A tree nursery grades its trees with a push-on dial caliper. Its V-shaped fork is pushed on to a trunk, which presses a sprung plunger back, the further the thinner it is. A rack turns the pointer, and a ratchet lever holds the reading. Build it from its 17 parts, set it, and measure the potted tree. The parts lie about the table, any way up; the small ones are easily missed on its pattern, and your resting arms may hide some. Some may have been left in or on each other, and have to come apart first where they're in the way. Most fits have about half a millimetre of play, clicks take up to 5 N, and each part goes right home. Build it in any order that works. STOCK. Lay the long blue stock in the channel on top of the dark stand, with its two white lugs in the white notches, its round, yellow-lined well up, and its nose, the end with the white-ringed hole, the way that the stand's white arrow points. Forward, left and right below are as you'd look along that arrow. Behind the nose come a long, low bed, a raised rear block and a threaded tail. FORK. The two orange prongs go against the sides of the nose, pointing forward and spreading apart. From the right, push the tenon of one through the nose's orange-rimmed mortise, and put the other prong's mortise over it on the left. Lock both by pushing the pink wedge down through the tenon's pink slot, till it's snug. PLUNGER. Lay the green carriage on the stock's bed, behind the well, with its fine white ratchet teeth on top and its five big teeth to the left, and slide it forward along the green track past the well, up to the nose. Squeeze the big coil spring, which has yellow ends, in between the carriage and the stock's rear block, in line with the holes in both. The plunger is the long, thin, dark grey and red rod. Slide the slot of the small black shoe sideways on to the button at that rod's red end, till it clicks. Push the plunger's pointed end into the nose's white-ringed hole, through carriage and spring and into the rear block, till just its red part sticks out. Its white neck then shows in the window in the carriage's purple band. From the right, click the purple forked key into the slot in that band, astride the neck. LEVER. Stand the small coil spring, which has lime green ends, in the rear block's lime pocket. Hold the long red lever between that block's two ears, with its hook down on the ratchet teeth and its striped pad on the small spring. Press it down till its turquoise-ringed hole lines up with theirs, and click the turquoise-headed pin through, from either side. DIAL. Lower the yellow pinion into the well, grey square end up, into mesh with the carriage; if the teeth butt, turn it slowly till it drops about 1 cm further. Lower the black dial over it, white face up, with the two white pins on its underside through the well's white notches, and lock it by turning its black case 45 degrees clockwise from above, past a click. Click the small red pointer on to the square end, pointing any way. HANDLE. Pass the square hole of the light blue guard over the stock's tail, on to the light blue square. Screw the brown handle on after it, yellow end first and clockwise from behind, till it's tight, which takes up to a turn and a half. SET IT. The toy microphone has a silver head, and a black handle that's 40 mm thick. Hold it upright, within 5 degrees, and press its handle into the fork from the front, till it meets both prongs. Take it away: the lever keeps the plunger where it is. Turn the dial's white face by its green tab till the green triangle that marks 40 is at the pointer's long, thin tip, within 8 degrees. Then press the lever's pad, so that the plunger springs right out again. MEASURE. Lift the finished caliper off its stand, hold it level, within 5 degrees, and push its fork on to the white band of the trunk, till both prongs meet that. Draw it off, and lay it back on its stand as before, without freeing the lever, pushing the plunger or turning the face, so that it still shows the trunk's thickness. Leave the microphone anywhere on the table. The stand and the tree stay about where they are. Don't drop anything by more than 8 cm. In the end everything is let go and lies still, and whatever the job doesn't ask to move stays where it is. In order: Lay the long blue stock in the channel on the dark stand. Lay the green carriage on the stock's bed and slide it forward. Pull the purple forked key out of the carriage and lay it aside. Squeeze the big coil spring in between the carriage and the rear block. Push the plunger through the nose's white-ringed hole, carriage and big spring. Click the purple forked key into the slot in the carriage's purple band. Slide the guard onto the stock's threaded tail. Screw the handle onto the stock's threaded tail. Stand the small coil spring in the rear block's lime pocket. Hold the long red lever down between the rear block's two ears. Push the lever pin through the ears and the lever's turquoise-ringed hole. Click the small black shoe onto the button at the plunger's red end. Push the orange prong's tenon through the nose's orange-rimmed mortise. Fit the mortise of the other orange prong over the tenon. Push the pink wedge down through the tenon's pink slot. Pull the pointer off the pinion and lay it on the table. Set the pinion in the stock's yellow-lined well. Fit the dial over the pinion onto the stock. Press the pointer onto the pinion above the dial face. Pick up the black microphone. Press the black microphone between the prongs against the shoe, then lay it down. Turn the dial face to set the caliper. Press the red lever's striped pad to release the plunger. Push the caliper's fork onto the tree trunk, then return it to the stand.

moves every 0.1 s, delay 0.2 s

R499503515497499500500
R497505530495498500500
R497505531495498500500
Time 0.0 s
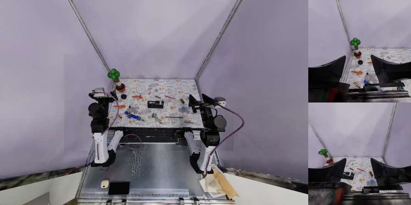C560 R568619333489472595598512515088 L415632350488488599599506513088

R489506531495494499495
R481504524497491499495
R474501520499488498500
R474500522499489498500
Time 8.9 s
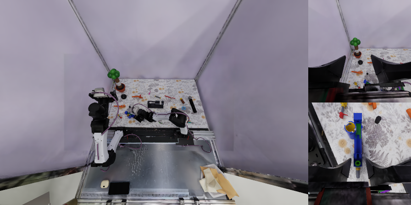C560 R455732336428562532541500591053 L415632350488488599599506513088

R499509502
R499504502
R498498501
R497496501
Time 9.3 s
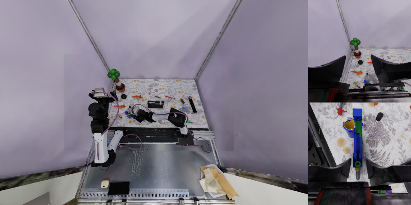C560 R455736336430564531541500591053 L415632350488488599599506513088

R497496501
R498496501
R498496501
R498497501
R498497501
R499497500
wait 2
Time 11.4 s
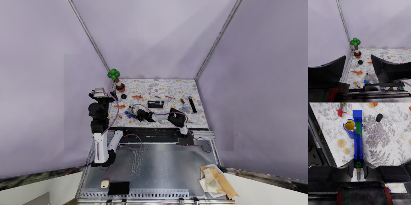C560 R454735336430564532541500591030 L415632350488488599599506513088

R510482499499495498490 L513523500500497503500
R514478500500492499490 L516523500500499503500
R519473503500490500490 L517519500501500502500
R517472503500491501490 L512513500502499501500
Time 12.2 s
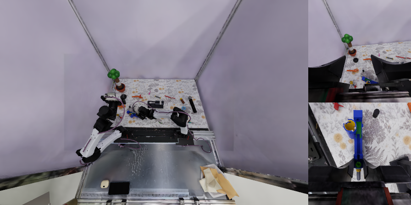C560 R461732339433569527537499593030 L429644351498491600599511503088

R530467515503486507490 L519512501500507502500
R528468511502484508490 L522512500500508502500
R528467510502483508490 L528516500500510503500
R527467509502483509490 L533519500500511503500
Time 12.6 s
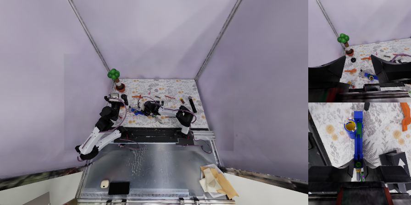C560 R474728347434571523533500594030 L434648351504492600599512497088

R527468508502483509490 L536521501499512503500
R528468507502482509490 L538522501499512503500
R529469507502482509490 L539521502499512502500
R528469505501482509490 L542523502499512503500
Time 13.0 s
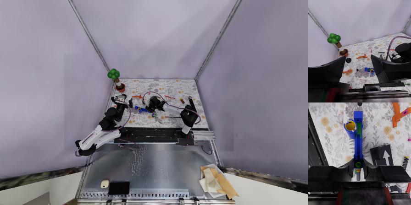C560 R485724355432571518527501596030 L444655351517495598598515484088

R526467507502482509490 L543525502498512503500
R524462508502482511490 L545524501499513503500
R520458509503482512490 L544522501499514502500
R519457511504482513490 L545523500499514502500
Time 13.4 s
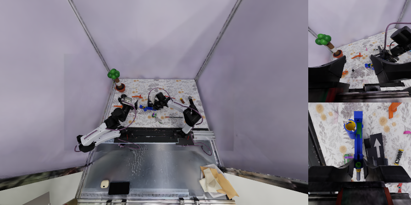C560 R498723360433573512521503598030 L455663352527498596595518473088

R519460510504483512490 L545522499499515501500
R520463515505486511490 L545521498499515501500
R520467520506488510490 L545521498499515501500
R518472519505489510490 L546521497499515501500
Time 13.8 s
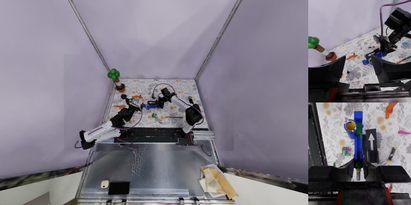C560 R507716365430571504512506599030 L467671352538503592590521462088

R512478508501487510490 L545520497499515500500
R507482501499487511490 L545522496499516500500
R503482500499488511490 L544521496499516500500
R500481501500489512490 L542519495500515499500
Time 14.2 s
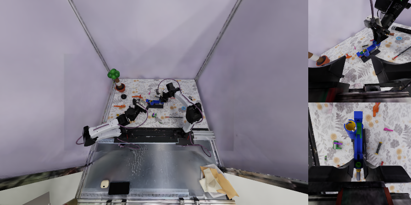C560 R517711375430571508510498599030 L479679353548508587584524451088

R497483501500490513490 L542520496500515499500
R495486501500492513490 L541522498500514499500
R493488499500492513490 L536519498501513498500
R491493495499493512490 L535518498501512497500
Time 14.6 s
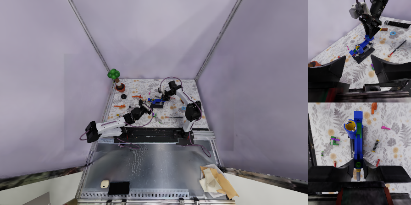C560 R521710379430571507507497600030 L490690354558514580576526441088

R489496493498493512490 L534520497502511496500
R487497491498494512490 L532519497502510496500
R487496491498494513490 L531524496502509497500
R487494490498494513490 L530524494502510497500
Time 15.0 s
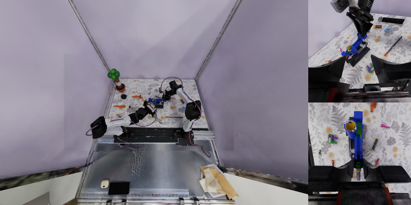C560 R523711381430571506506497600030 L499700355564517575570525433088

R487493490498494513490 L529523494503510497500
R487493490498494512490 L523525494502509498500
R487493490498494512490 L518522494501507499500
R487493490498494512490 L515518494501506499500
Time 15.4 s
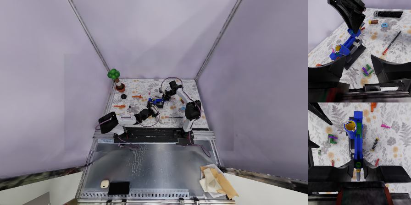C560 R523712381430571506506497600030 L506712355569520570565525429088

R487493490498495512490 L512508495502505499500
R488492491498495510490 L510507495502505499500
R489491493498496509490 L509507495501504499500
R490490494499497507490 L509509495501504500500
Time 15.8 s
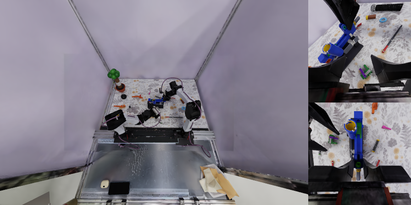C560 R522713380428569504504498600030 L509719355570523567563526426088

R492491495499498506490 L508510495501504501500
R495493497499499504490 L508507494501504500500
R497495498 L508504494501504500500
R499496499 L508504495501504500500
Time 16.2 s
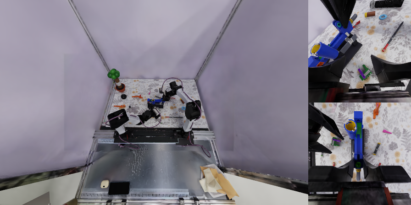C560 R520711379424565501501499600030 L510724355570525567561526425088

R500497500 L508505495501504500500
R500498500 L508503495501504499500
R500498500 L507500496502503499500
R500498500 L507496496502503498500
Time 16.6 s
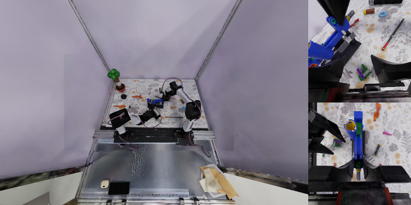C560 R520711379422563501501500600030 L511727354571527566560526425088

R500498500 L506494496502503498500
R500498500 L506495496502503498500
R501498500 L506496496502503499500
R501498501 L505496496502503499500
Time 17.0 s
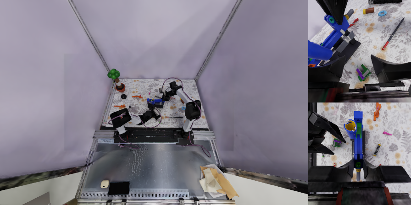C560 R520711379422563501501500600030 L511727354571526565560526424088

R501498501 L503498497
R500498500 L502499499
hold
hold
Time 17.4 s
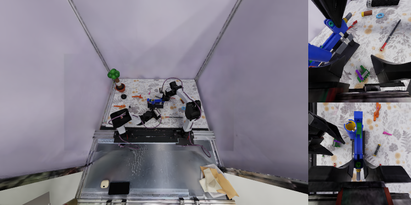C560 R520711379422563501501500600030 L512726353573525564558527423088

hold
hold
hold
hold
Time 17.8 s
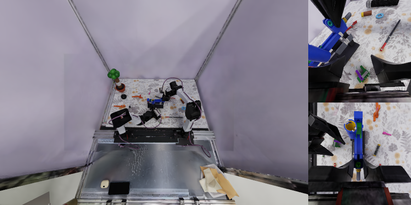C560 R520710378422563501501500600030 L512726353573524564558527423088

R498501501501500500490
R496502502502500501490
R496504501502501502490
R496506500502501503490
R497509496
R497510495499500502490
R497510495
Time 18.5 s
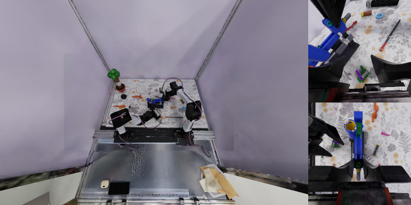C560 R519711379422562503503498600030 L512726353573524564558527423088

R497507496
R497505496
R496503497
R496502497
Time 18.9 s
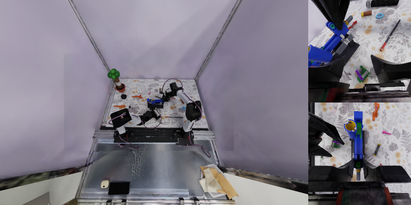C560 R520713378422562504504499600030 L512726353573524564558527423088

R497503497
R497503496
R497502497
R497500498
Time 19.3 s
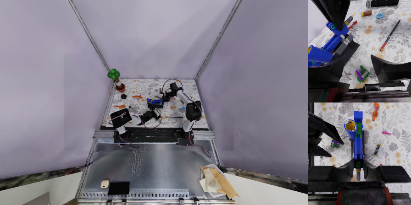C560 R520713378421562504504498600030 L512726353573524564558527423088

R498499499
hold
hold
hold
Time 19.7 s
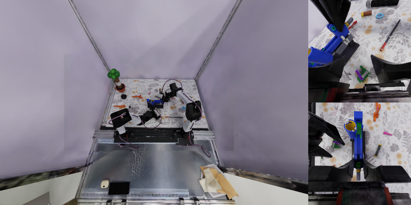C560 R519713378421561503503499600030 L512726353573524564558527423088

hold
R501501501
R502501502500501500490
R502503503
R502504503
R502506502
R503507502
R503509502
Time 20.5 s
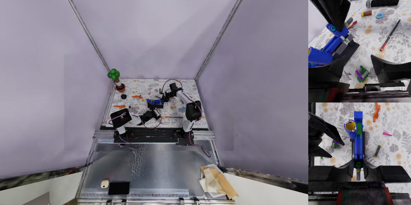C560 R519713378420561503503498600030 L512726353573524564558527423088

R502508502
R502510502
R502511501
R503510501
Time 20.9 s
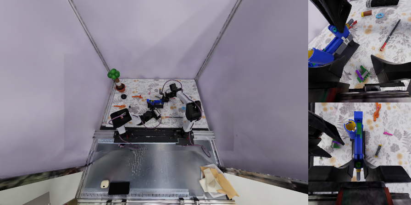C560 R519715378420561503503498600030 L512726353573525564558527423088

R503510502
R502510502
R502510502
R502510502
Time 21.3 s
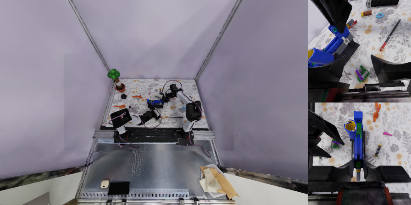C560 R519715378420560504503498600030 L512726353573525564558527423088

R502510502
R502510502
R502509502
R502509502
R502509502
R502509502
R502508502
R502508501
R502508501
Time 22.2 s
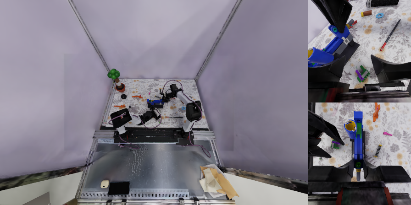C560 R519715378419559504503498600030 L512726353573525564558527423088

R501508501
R501508501
R501508501
R501508501
R501508501
R501508501
R501508501
R501507499
R500505498499499497490
R500504498499499497490
R500502497499498497490
R500502498500498497490
R501503499500498497490
R501503499500497497490
R501504500500497497490
R501504500500498497490
R500505500500498497490
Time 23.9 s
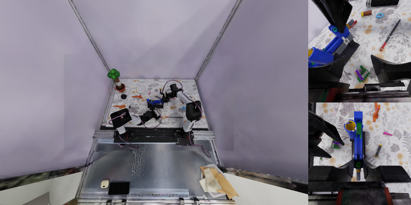C560 R519715378419559503503499600030 L512726353573525564558527423088

R500505500500499497490
R499505500
R499506500500500497490
R499506500
R499507500500501497490
R499507500500502497490
R499508499500502497490
R500509498500502497490
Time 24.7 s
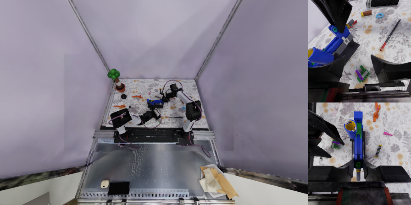C560 R519715378419559503503499600030 L512726353573525564558527423088

R500509498501501497490
R501509498501499497490
R500510499501498496490
R500511499501498496490
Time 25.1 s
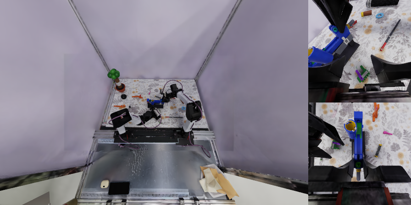C560 R519715378419558504505500600030 L512726353573525564558527423088

R500511499501498496490
R500511499501498496490
R500511499501498496490
R500511499501498496490
R500511499501498496490
R500511499501498496490
R500511499501498496490
R500511499501498496490
R500511499501498496490
R500511499501498496490
R500511499501498496490
R500511499501498496490
R500511499501498496490
R500510498500497496490
R501508497500497496490
R500506498500497496490
R500504498500497496490
R500503499500497496490
R499502499501498496490
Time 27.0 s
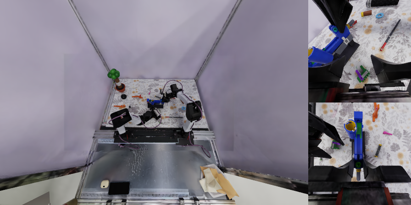C560 R519715378419558504505500600030 L512726353573525564558527423088

R499502499501498497490
R498502499502499497490
R499504498501499497490
R499505498501499497490
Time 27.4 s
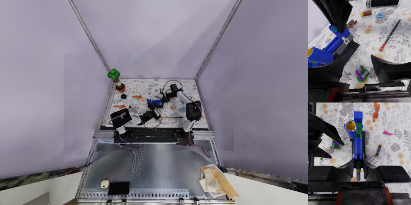C560 R519715378419558504505500600030 L512726353573525564558527423088

R500505498501499497490
R500506498501498497490
R500506498501497497490
R500507498501497497490
R500507498501496496490
R500508498501495497490
R500508499501495497490
R500508500501495496490
R499508500501497496490
R498499500502498497490
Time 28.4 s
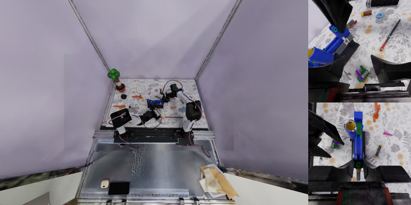C560 R519717378419558502503500600030 L512726353573525564558527423088

R499497499503499497490
R499498498503500497490
R499498498503500497490
R499498498503499497490
R499498498502499497490
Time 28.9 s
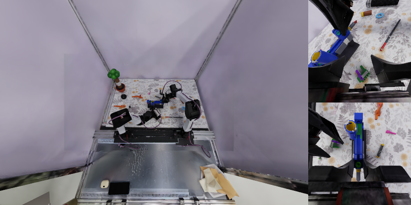C560 R519719378419559501502502600030 L512726353573525564558527423088

R499498498502499497490
R500498498502499497490
R500498498502500497490
R500498498
R500498498
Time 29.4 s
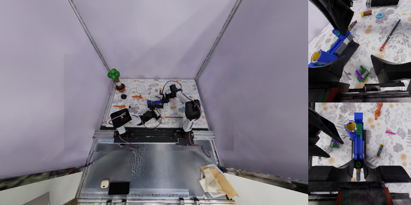C560 R519719378419559501502501600030 L512726353573525564558527423088

R500498498
R500498499
R500498499
R500498499
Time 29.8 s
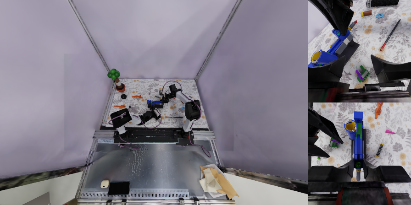C560 R519719378421561502502499600030 L512726353573525564558527423088

R500498499
R499499500
R499500501501500501490
R499502500
R499504499500501501490
R499504500
R499503500
R499504500
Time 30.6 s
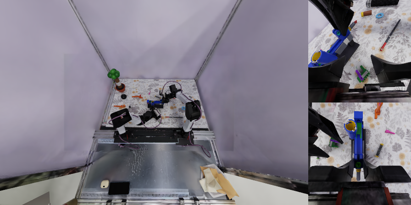C560 R519719378421561503502498600030 L512726353573525564558527423088

R499504500
R499504500
R499503500
R499503500
R499503500
R499503500
R499503500
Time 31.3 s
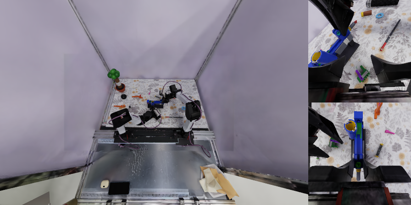C560 R519719378421561503503498600030 L512726353573525564558527423088

R499503500
R499503500
R499503500
R500502500
R502500501500501500490
R502501499499500500514
R502501497499500499510
R507496495498500499509
R514491493496500499500
R522481498497502499500
R525471502499502500500
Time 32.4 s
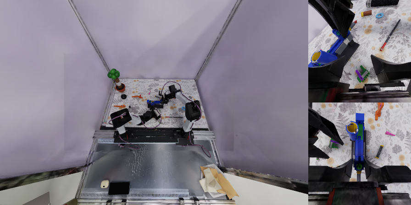C560 R517719377421561502501497600040 L512726353573525564558527423088

R523472502
R518475501
R512482497
R510485497
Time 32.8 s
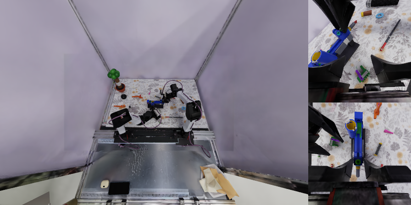C560 R521716378421562503502497600039 L512726353573525564558527423088

R509486499
R509485499
R508487500
R505491498
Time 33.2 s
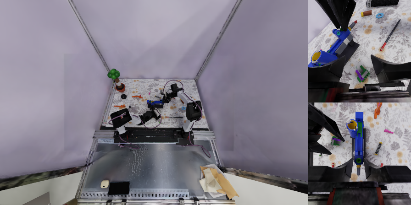C560 R522715377421562503502498600039 L512726353573525564558527423088

R502496497
R500500497
R500502499
hold
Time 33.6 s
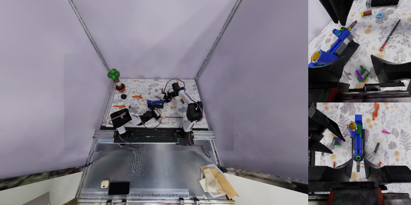C560 R524711377420561503502498600039 L512726353573525564558527423088

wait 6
R498499501499505499500 L496500498495500498500
R497497501498510498500 L493500496490500497500
R497496502496515497500 L490500493486501496500
R499496501495518496500 L488498491484501495500
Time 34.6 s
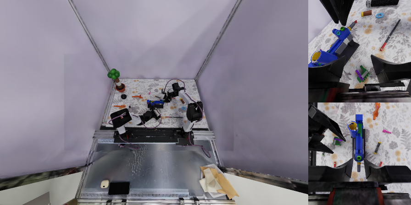C560 R524711377420560504503499600039 L512727353573525563558526423088

R495497492494522495506 L482490489481501491494
R491498484492525494506 L477488487477501490494
R491500480492528494505 L472485485475501488492
R492499484492529494500 L471484483473501487495
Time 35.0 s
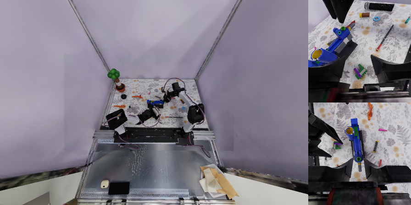C560 R522708376422562513517502599042 L511722351576527560559512420085

R497503491492532494500 L472489481472502488493
R500508495492533494500 L472493479470503489500
R501511496492534493500 L473494479470503489494
R501510495492534493500 L473493478470504489500
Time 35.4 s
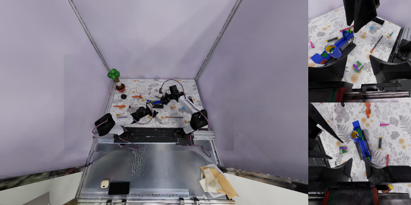C560 R518705369429566524537507593045 L504711350580524555559487421077

R501507496493534494500 L474491477470504488494
R501507495494534494500 L475490477470504487500
R502508493494534494500 L476488478470504487494
R502508492494534494500 L477485478470505486500
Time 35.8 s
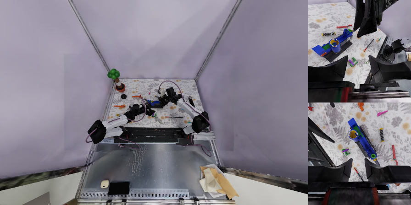C560 R516706365440572534559512580045 L496703347583524550555461426071

R503509490494534494500 L478483479471505486494
R504509489494535493500 L479477480471505485500
R504507490494535493500 L481473480473505484493
R504505492495535493500 L480469481473505484495
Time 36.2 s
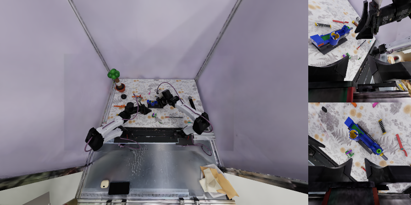C560 R513707361452577542577514563045 L488697344587522545548437439064

R503503495496534494500 L480469481474505484494
R503506496496534493500 L480469481473506484500
R504510495495534492500 L480470481473506483494
R505511496495535492500 L480470480473506483495
